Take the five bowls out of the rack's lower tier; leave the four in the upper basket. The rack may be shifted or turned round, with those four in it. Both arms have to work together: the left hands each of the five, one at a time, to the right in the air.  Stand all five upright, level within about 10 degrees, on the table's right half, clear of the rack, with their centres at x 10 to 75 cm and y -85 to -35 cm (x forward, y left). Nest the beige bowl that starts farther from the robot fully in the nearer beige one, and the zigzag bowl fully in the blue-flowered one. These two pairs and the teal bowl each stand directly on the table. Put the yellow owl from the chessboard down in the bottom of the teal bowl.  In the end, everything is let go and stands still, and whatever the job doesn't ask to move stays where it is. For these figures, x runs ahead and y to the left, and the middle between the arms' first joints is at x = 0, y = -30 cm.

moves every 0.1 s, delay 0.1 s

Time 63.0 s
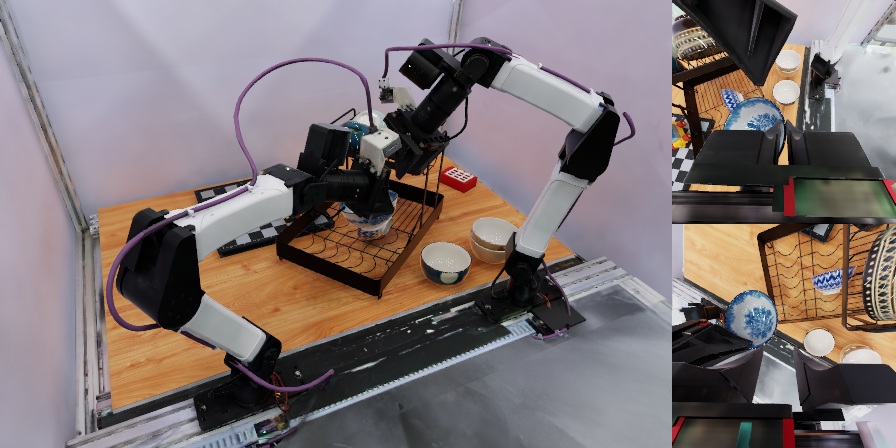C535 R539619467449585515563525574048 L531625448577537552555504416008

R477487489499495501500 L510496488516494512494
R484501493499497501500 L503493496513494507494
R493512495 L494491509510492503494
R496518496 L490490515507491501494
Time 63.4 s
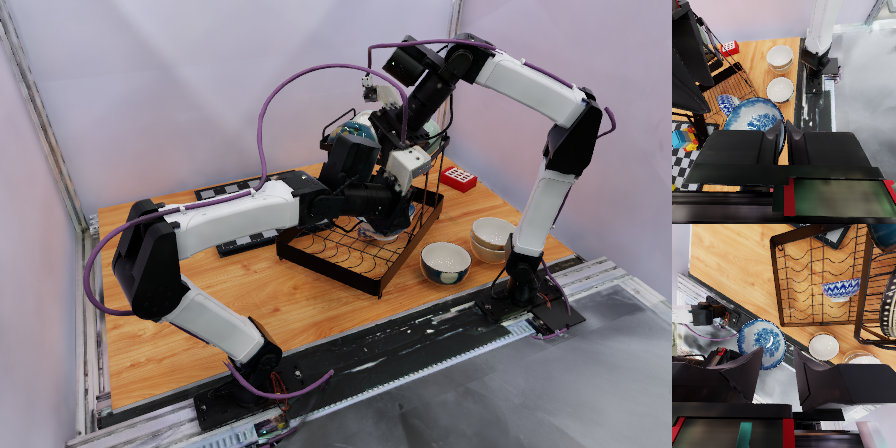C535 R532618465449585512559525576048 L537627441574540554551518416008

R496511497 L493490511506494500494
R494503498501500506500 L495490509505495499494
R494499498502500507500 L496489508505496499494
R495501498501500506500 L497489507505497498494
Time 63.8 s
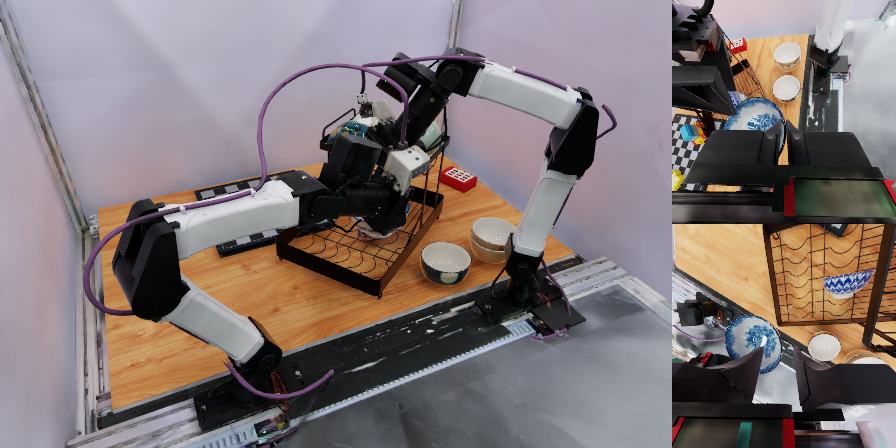C535 R532625465452587511560524576048 L535627442571541558554521419008

R495502498501500506500 L499489505504498498494
R494501498501500506500 L500489503503499497494
R495501498501500505500 L501490502502500497494
R495499499501500505500 L501492501502500497494
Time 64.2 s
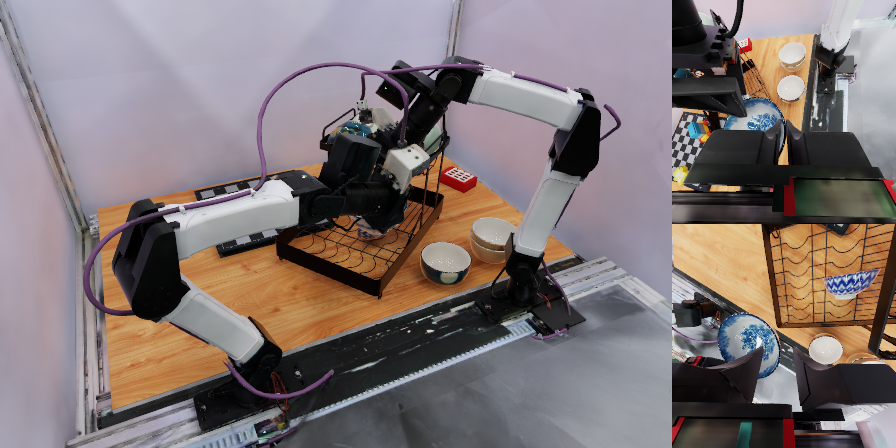C535 R532629465452587511560524576048 L534626444569540560556523420008

R496498499501500505500 L500495500
R497497498501500505500 L500497500
R498494498502501505500
R498492499502501505500 L500503500
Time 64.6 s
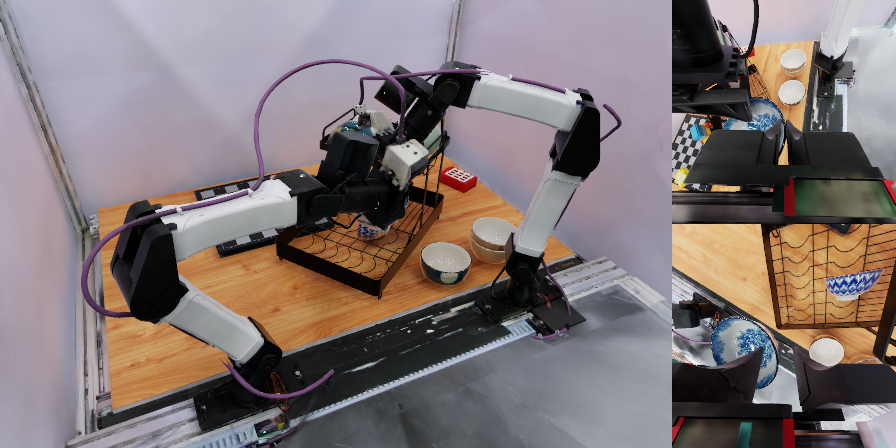C535 R531631465451587510560525576048 L535624444570536561557524421008

R498492499502501505500 L500504500
R498493499502501504500 L500504499
R499493499502501504500 L500504500
R499494499501501503500 L500504500
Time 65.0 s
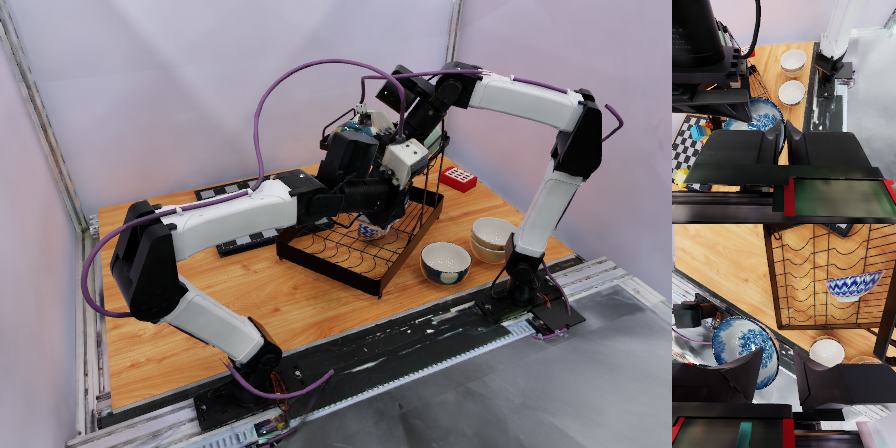C535 R531630464449585510558525577048 L535624444570536561557524421008

R499496501 L500503500
R499499502 L500504500
R499501502 L500503500
L500503499
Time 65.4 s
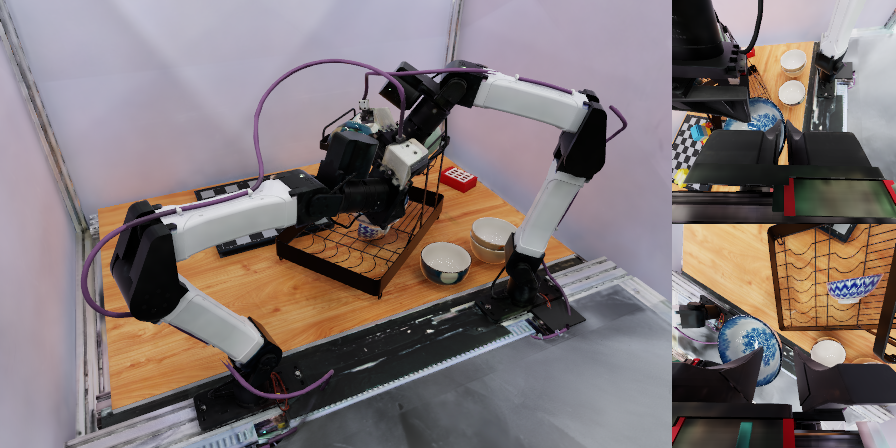C535 R531629464447584511558526577048 L535624444570536561557524421008

L500503499
L500503499
R500501500500500500460 L500503499
R500501500500500500460 L500503499
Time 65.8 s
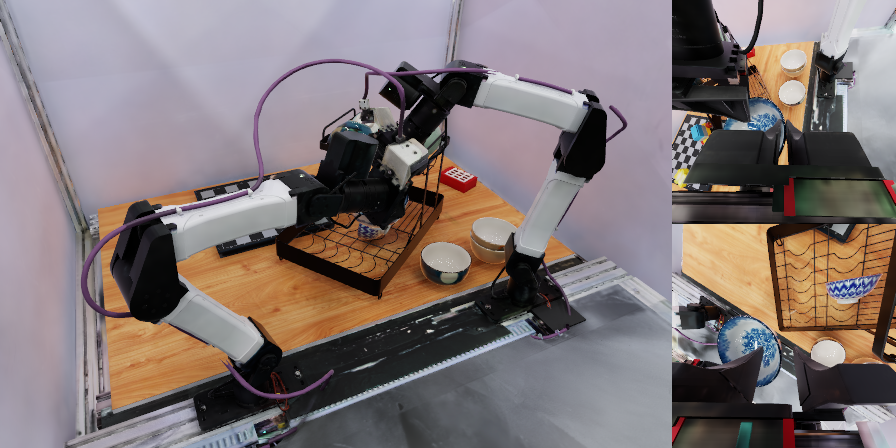C535 R531628465447584512559526576042 L535624444570536561557524421008

R500501500500500500464 L500503499
R500500499500499500493 L500503499
R499500497 L500503499
R499500497 L500503500
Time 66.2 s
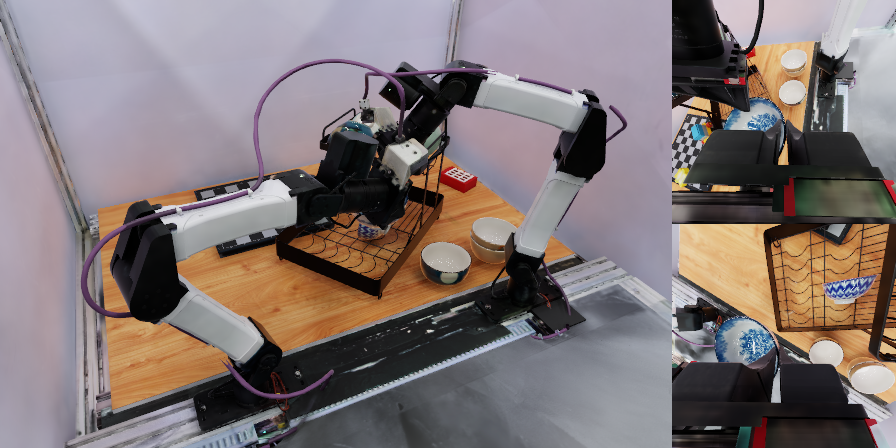C535 R531629465448584514560524576005 L534624444570536561557524421008

R499500497 L500503500
R499500498 L500503500499500501529
R499500498 L500503500499500501529
R498499498 L500503499499500500525
R498498499 L499504499
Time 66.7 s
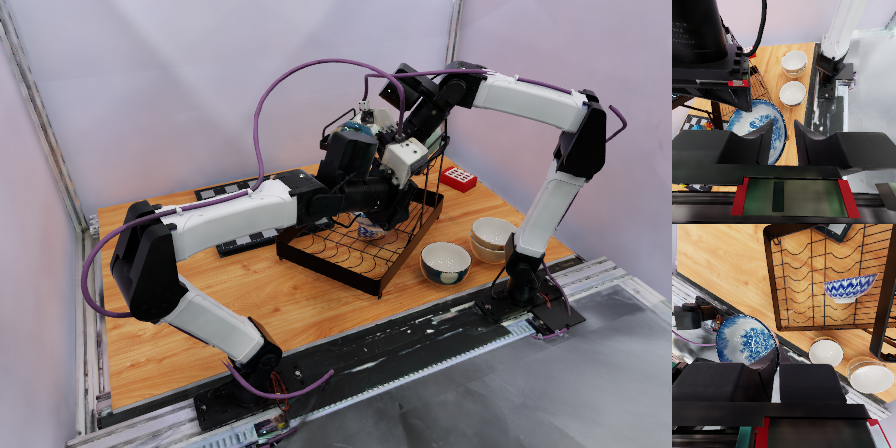C535 R531629465449585513559524577004 L535623444570535562557524421035

R498498500 L499505499
R498498500 L499506499
R498498500 L499505499
R498498500 L487498493497499500500
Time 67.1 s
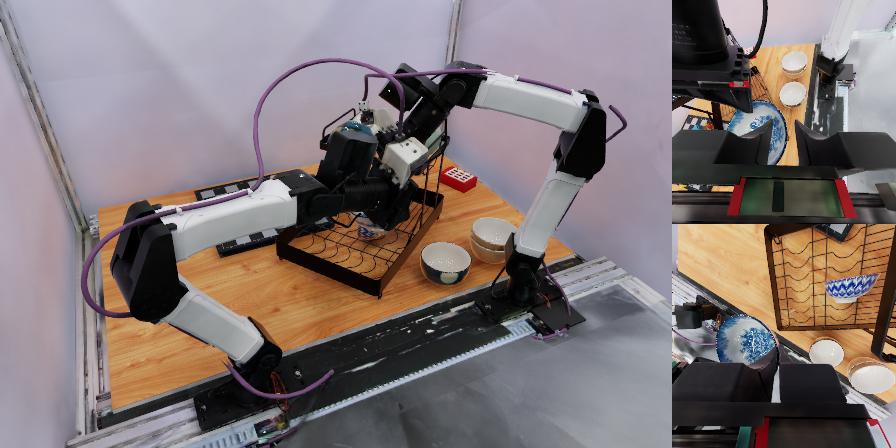C535 R531629465448585512559525577004 L535623444570535562557524422035

R498498501 L475491487496497499500
R498498501 L472488486496496498500
R514499503500506501497 L472482494495492493500
R529499505501511501497 L477481504492488491500
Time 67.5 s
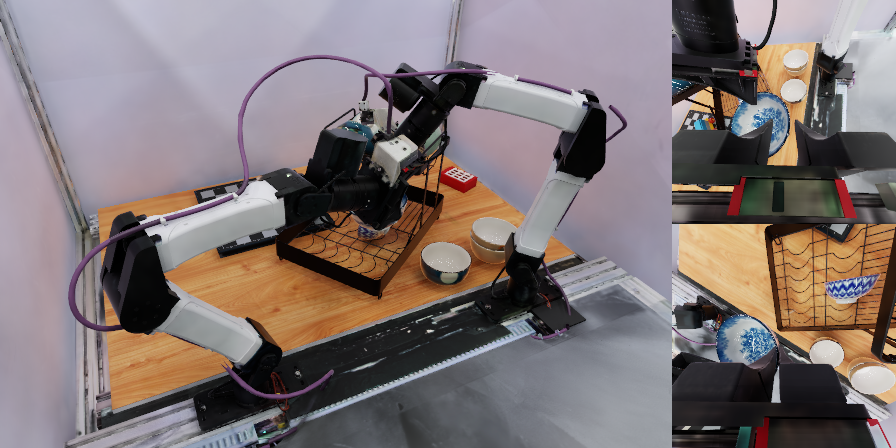C535 R531629465448585512559525577004 L529620442570534563559522422035

R535500506501513501497 L482485510491488492500
R544498508502516501497 L488481516491487489533
R548498512503519501497 L492480520491486488533
R546504513502519498497 L495483520491487488524
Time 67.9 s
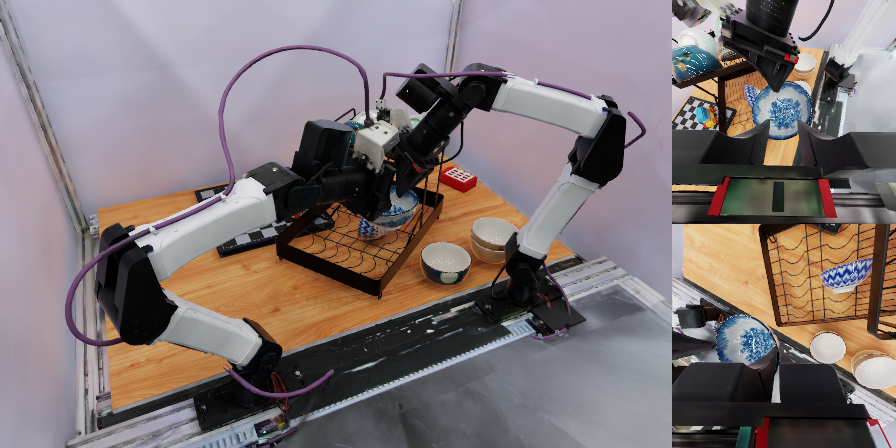C535 R540628464446582517565528570004 L524616446563533570571510430066

R550507515502520497497 L498482523491486487500
R551508515502521496497 L499480525492485486500
R546509514502519496497 L500478524493487487500
R549509514502520496497 L500478527494485485500
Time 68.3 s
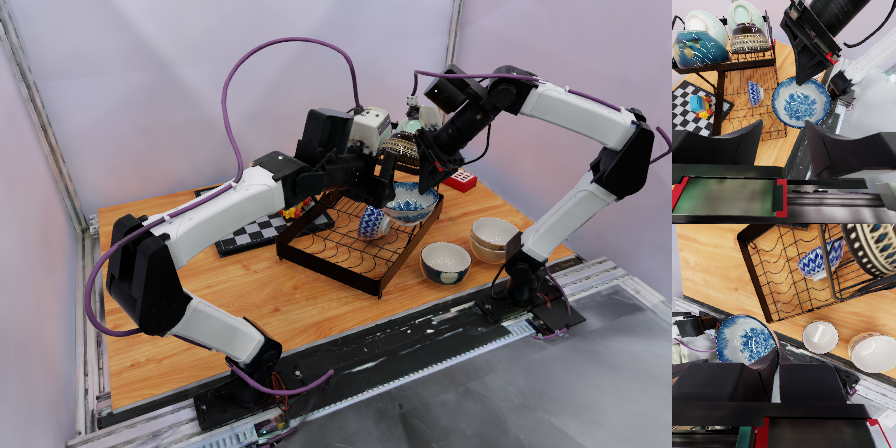C535 R550629466448582525574529560004 L524615452558535573578498438068

R550509515502521496497 L500478529494484484500
R547510515502519495497 L500479526495485485500
R549511515502520495497 L501480528495484485500
R550511516502520495497 L501481528495483484500
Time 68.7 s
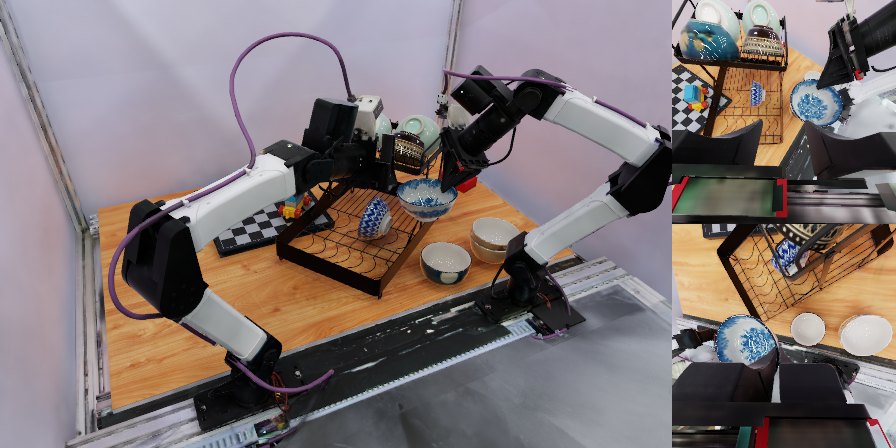C535 R563629470452581535584529546004 L524614460551536578586484451068

R546513514502519495497 L501482525497485485500
R548513515502519495497 L501486525496483485500
R548514514501518495497 L501489525496483484500
R543514513501516494497 L501488523497484485500
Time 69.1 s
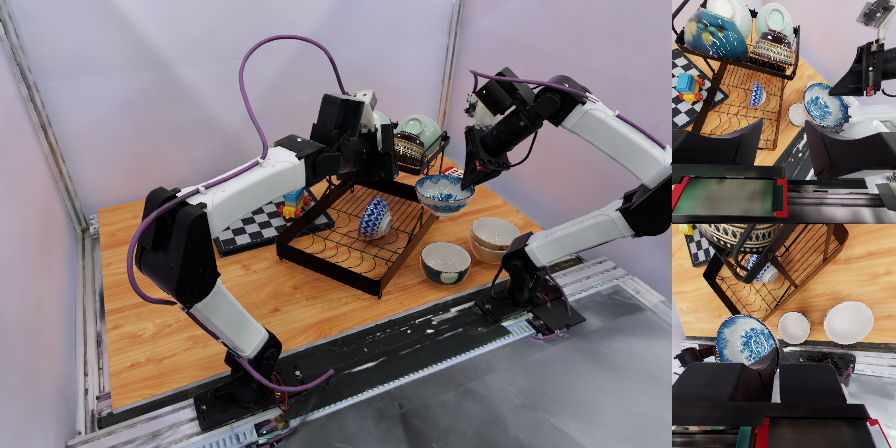C535 R574631474459579545591530529004 L525614465545537581589474463068

R543515512500515495497 L501492523496483484500
R540516510499512495497 L501495522496482484500
R535516510498511496497 L501494520497483485500
R533516512499510497497 L502499520496482485500
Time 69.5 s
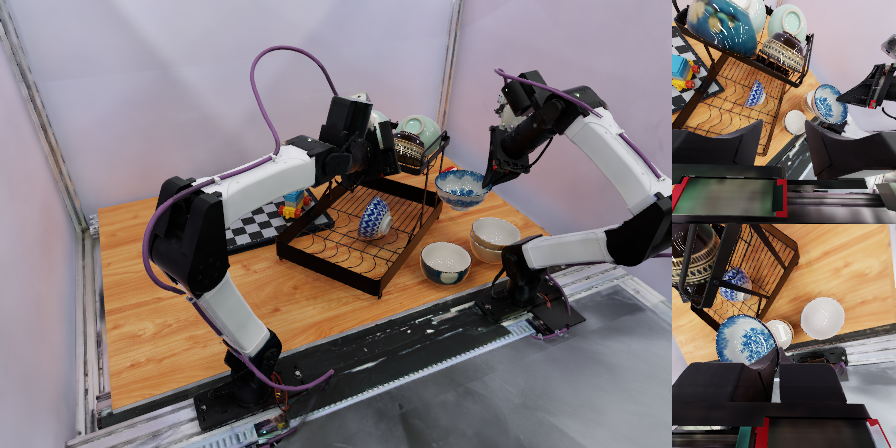C535 R588634480474579556596528505004 L527617470538538584590462477068

R529516512499508498497 L503503519496481484500
R524515512500506499497 L503503517497483486500
R523515519502508499497 L504511515496483485500
R521516524503508500497 L504518513495482485500
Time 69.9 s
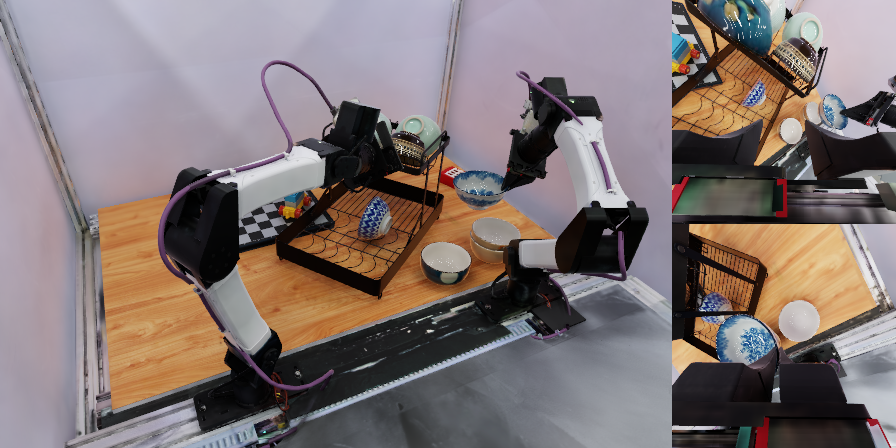C535 R599638484487580559596526486004 L527621475528540587587451494068

R518514523502508501497 L505519510495484487500
R520516529502512500497 L506529508494484487500
R517517534503514500497 L507533507494483487500
R515518531503513500497 L505530505495485488500
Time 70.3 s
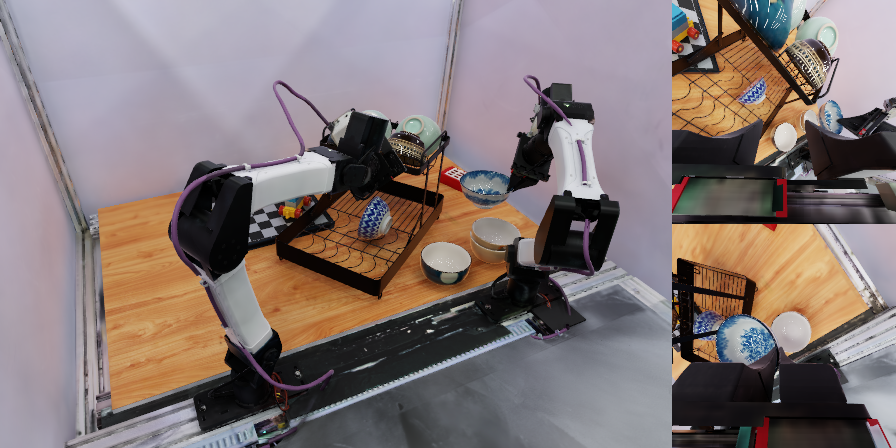C535 R604642490493579561593527476004 L529628478521542588581441509068

R517520534503517500497 L506534506494484487500
R518520538503520500497 L506535506494483486500
R516518535503519499497 L506531506495484488500
R517520537504520499497 L507536506495483488500
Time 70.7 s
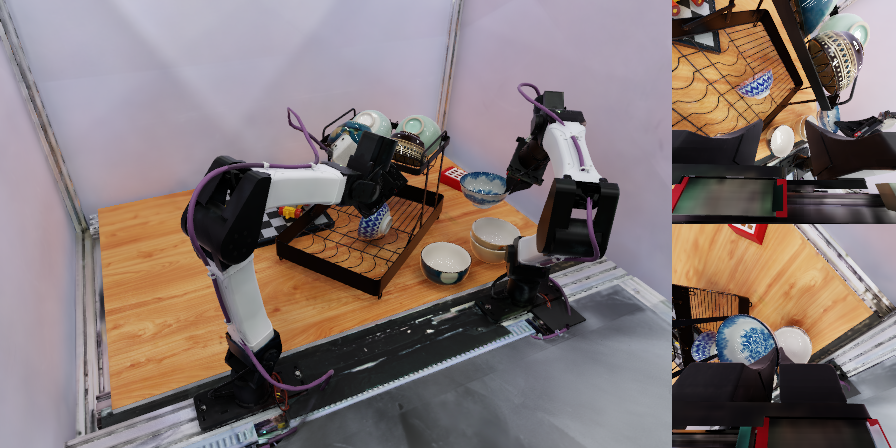C535 R607650499499580560589528464004 L531639480514547587571434524068

R519521538504521499497 L506538507495483487500
R518519534504520499497 L505533507496484488500
R518522534504520499497 L504536508495484489500
R517521532505519498497 L505533509496485490500
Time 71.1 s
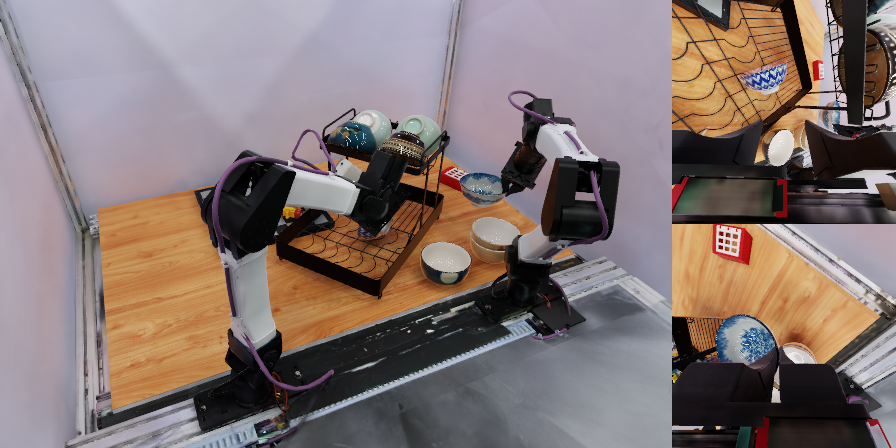C535 R610657509508580560582529450004 L533651482507552585560430538068

R517522530505518498497 L505530510497486490500
R514515522504514498497 L503521507498490493500
R513512518504512497497 L502514508499492495500
R511510514504509497497 L501509509501493496500
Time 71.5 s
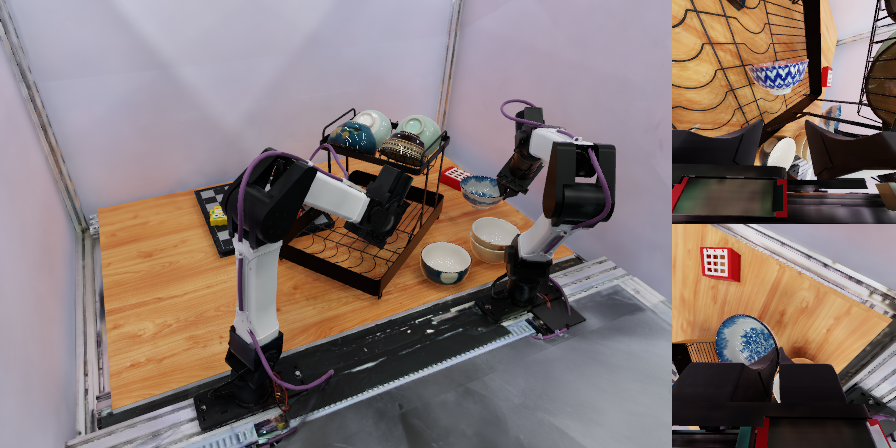C535 R612664516516579559574530440004 L535661485503556583549427548068

R510514511503508497497 L501510511500494497500
R509515507501507498497 L501510510500495498500
R509513506501506498497 L501506510501495499500
R509510506502506497497 L500502511502495498500
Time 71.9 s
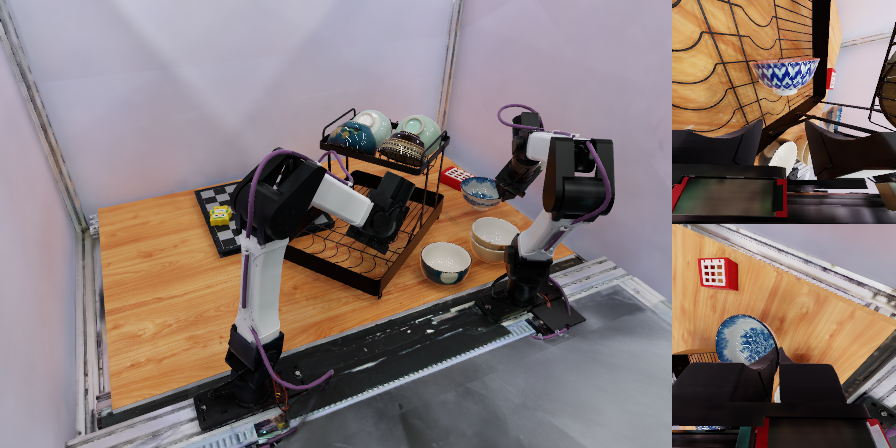C535 R613668518518578559572531438004 L536666486502558582547427550068

R508509506502506497497 L500500512502495498500
R508510505501506497497 L499500513502495498500
R508510505501505497497 L499499513501496499500
R508508503501504497497 L500496511502496499500
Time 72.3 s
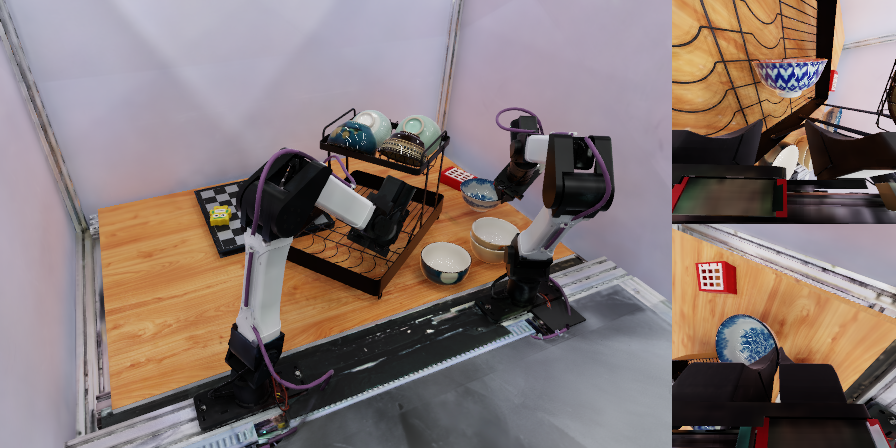C535 R613670520520578560570532436004 L536669487501558581545427552068

R508505501500504497497 L500494509502497499500
R507503501500504497497 L501493507502497499500
R507502501500504497497 L500493507502498500500
R507502500500503497497 L500494506
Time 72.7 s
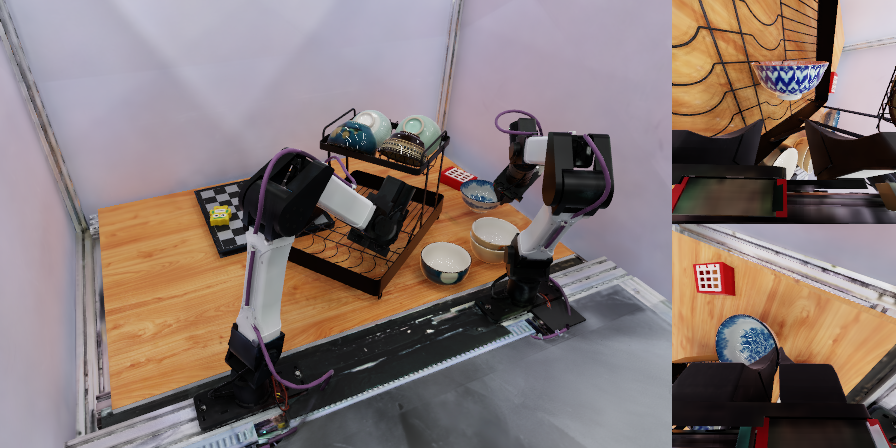C535 R614671521520578560570532436004 L536669488501558581544427552068

R507501500500503497497 L500494506
R506501500500503498497 L499494506
R505502499 L498497504
R503502499 L497500502
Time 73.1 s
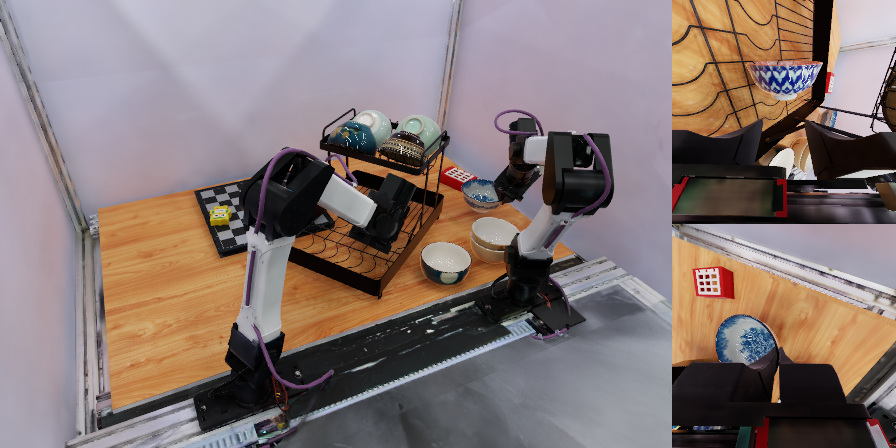C535 R615671521523577560569531434004 L537667489501557582543425551068

R502502499 L497502500
R501501499 L497502499
L498501499
L499501499
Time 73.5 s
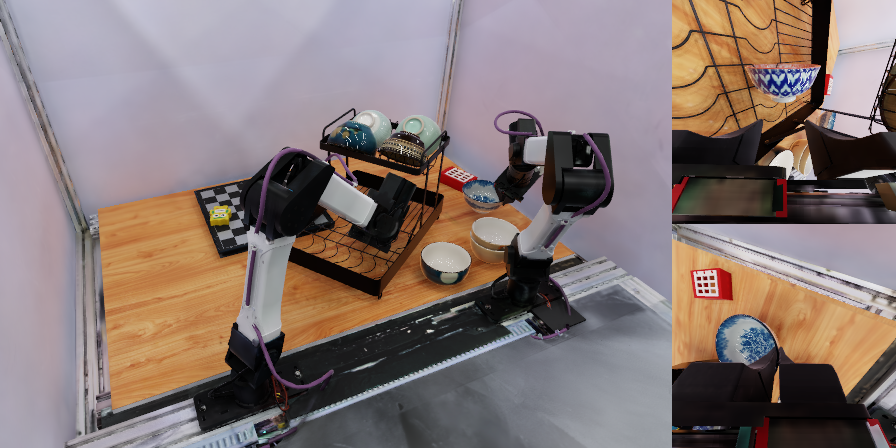C535 R615672521524577559569530434004 L537667490500556583543425551068

hold
hold
hold
hold
hold
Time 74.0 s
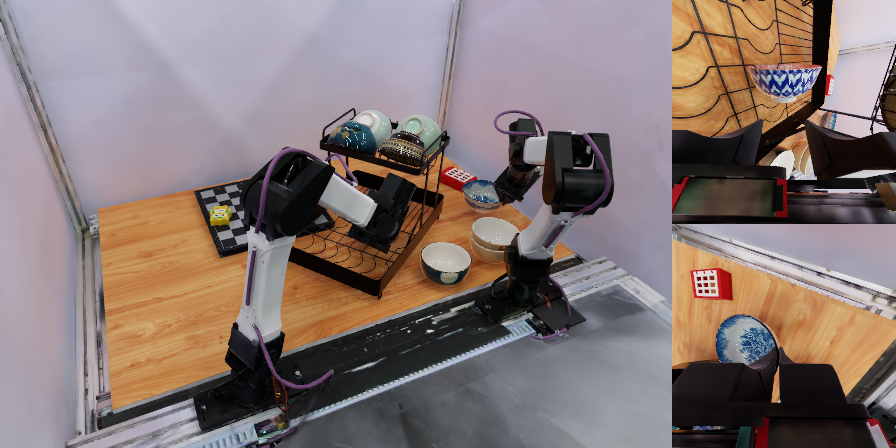C535 R615672521524577559569530434004 L536668490499557582543426552068

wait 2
R500507499500499500497 L499504509500500499500
R500513499 L499508517500500498500
R500517498501498499497 L500512523
R501516500 L503513523501502497500
R501510503502498499497 L508509518502503497500
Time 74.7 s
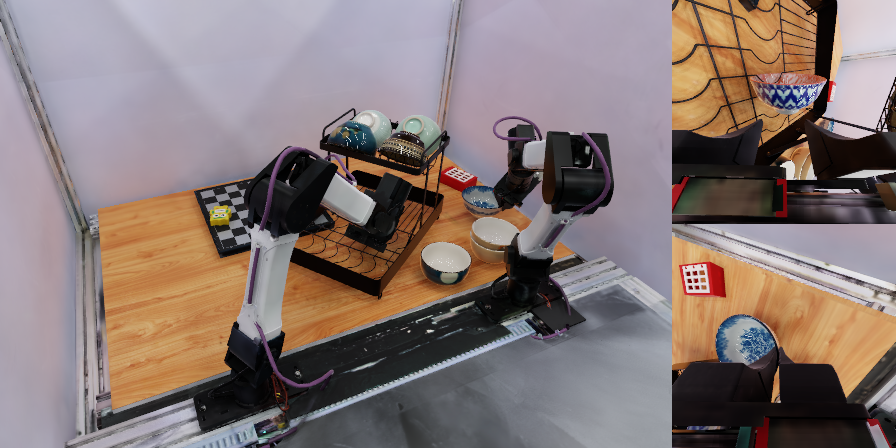C535 R615676519524578558569529433004 L534671494496558581541427554068

R502504506503498499497 L510502512502504497500
R502502506503498499497 L511499511502504497500
R502503504502498499497 L511498510502504497500
R501504503501497499497 L509500511502504497500
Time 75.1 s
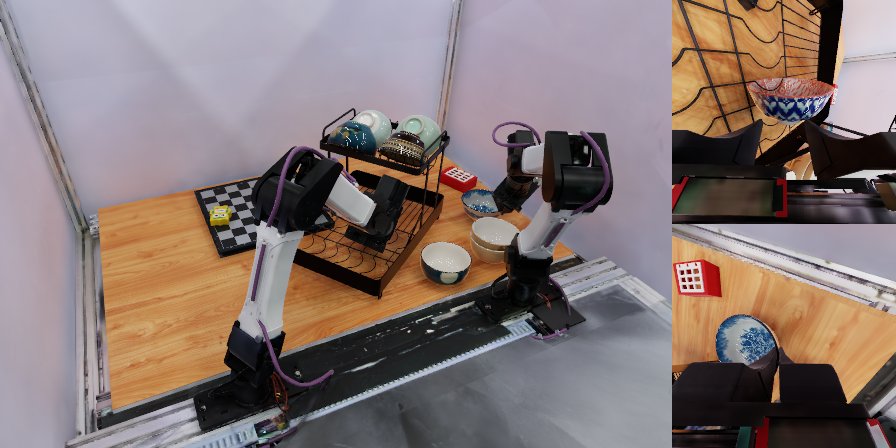C535 R615678520524577559569530434004 L534673498496558582540426554068

R500505502501497499497 L508504510501504498500
R500505502501497499497 L508504509501504499500
R500506502 L508503509501504499500
R500504502 L506502507501504499500
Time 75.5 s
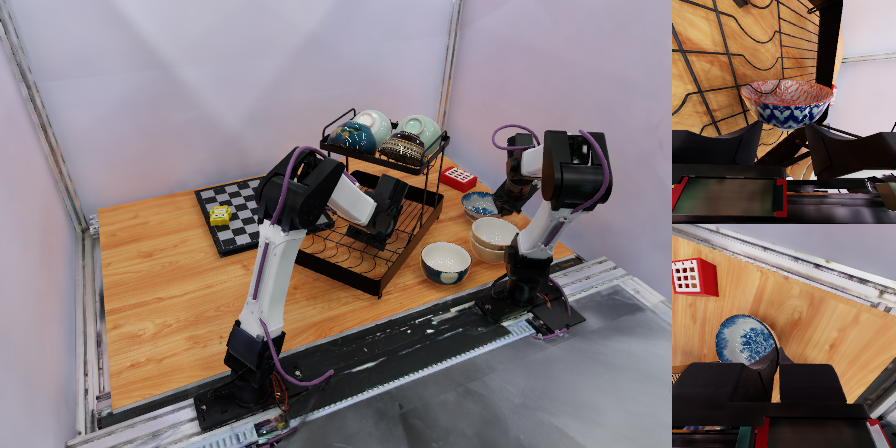C535 R616681519524577559569529434004 L535675501498557582540425553068

R500502503 L505502505501503499500
R500500503 L504501503501503499500
R500499503 L504501503
R500499502 L503501503
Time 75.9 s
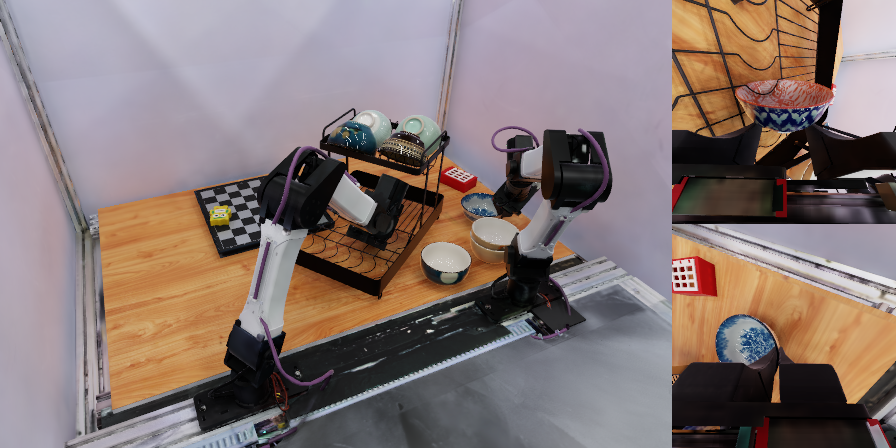C535 R616681520524577559569529434004 L535675502499557582540425553068

L503501502
L503501502
L502501501
L502500500
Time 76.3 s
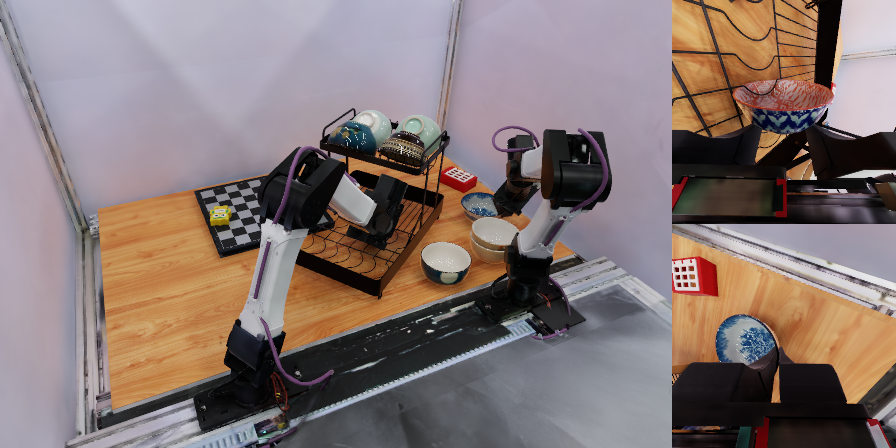C535 R616681520523576560570529435004 L536675502500557582540425552068

hold
hold
hold
R500500500500501500527 L500499500500500500487
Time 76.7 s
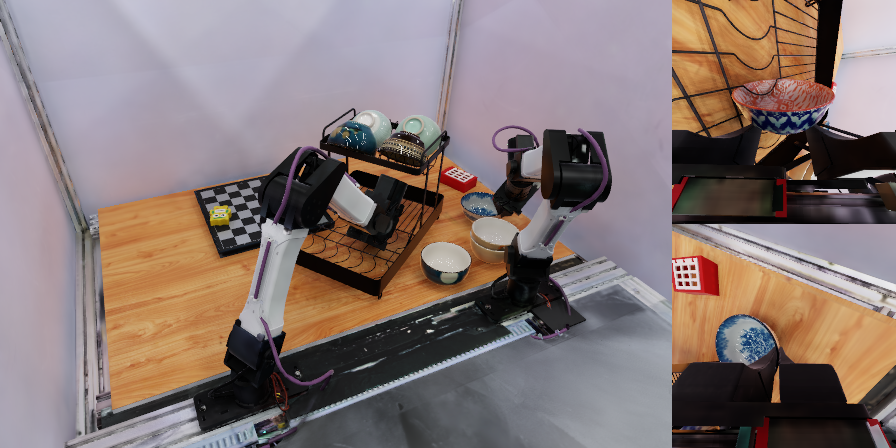C535 R616681520523576561571530436004 L536675502501557582541425552068

R500500500500501500527 L500499500500500500487
R500492499500500500523 L499499500501499500486
R500485496 L497498502501498500494
R499477493498500501500 L496498502501498500494
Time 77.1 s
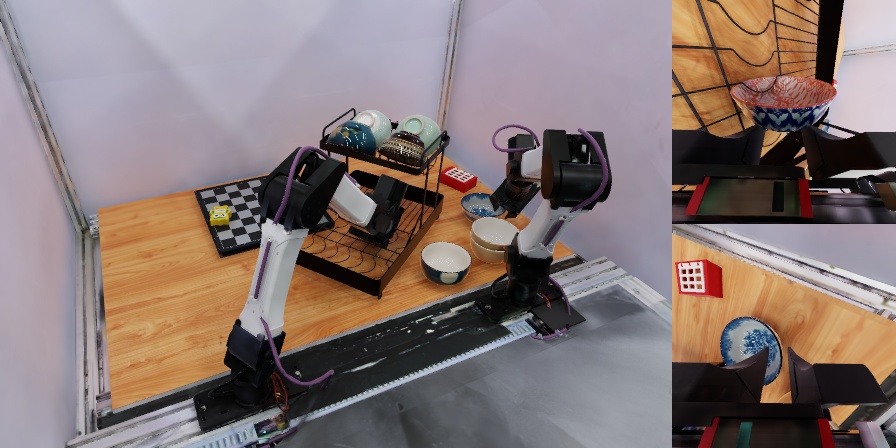C535 R616680521523575562571530436030 L537676502502557582541425552053

R498469493498500502500 L496498502
R497467490497499503518 L496498502501498500484
R495471485495499504518 L497498502501498500486
R493476478493498505513 L496495502498498495488
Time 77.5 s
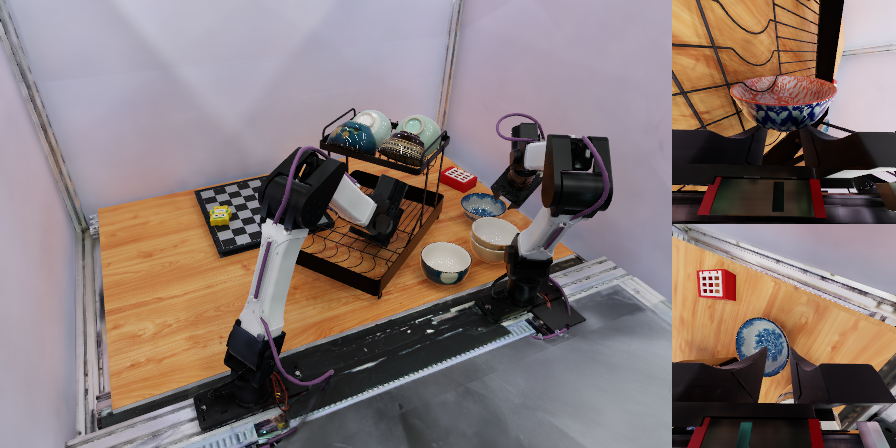C535 R615671522522574564571533438041 L537676502502558582541425552049

R491478475492497506500 L497492502494498489488
R490480472492497507500 L498488501491499484488
R489481470492496508500 L499485500488499480490
R487484467491495509500 L502483498488500481490
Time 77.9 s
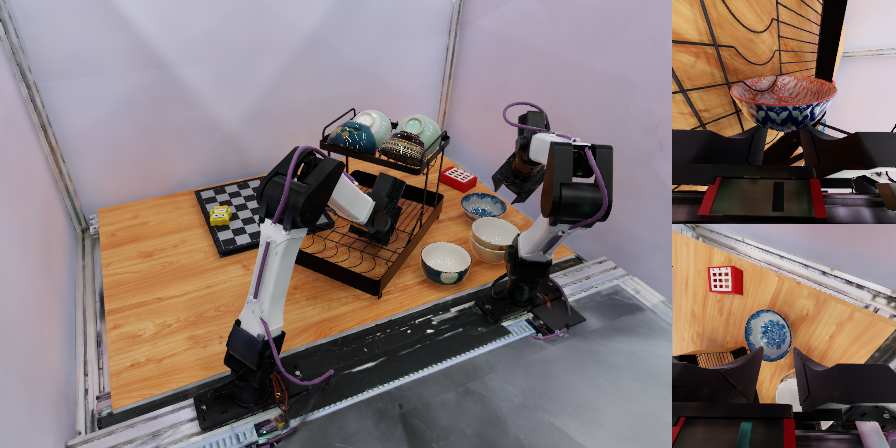C535 R614664518517576562570535438047 L537675502505560580535424555049

R486486465491494510500 L506482496489500482490
R484488464490494510500 L509480493491501485490
R483490463490493510500 L512478491492501486490
R481492463490492511500 L514473489495502489490
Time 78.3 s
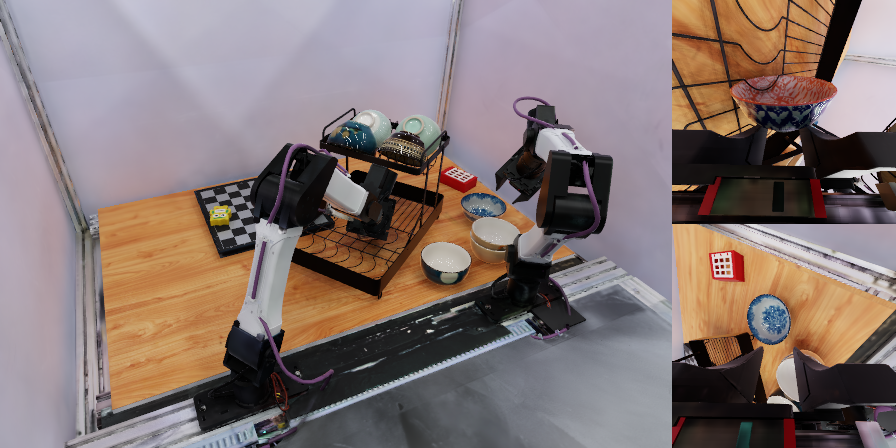C535 R611660511508580559568539438047 L536673503511566575524425562049

R481492463491492511500 L515468488497503491490
R480492464491492510500 L507462478501505497490
R478491466492491510500 L499457468504507502490
R481492472493492508500 L497459468505507503490
